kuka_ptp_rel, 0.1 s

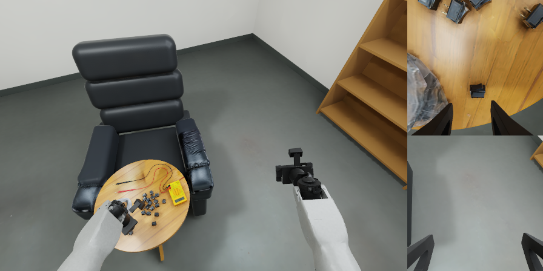R joints 7 -8 -1 97 1 -39 -1, 589 -299 284, 78 -11 -62, 0 -99 17, 89. L joints -4 28 -12 -73 -30 48 50, 411 396 62, 1 2 -100, -60 -80 -2, 38. Torso joints -205. Base. Camera 160 60 1022, 63 0 -78, 0 -100 0

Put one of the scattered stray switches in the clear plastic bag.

L: PTP_REL {A1 -0.25, A2 -0.06, A3 0.00, A4 0.00, A5 0.13, A6 -0.30, A7 0.00}
L: GRIP(37.8)
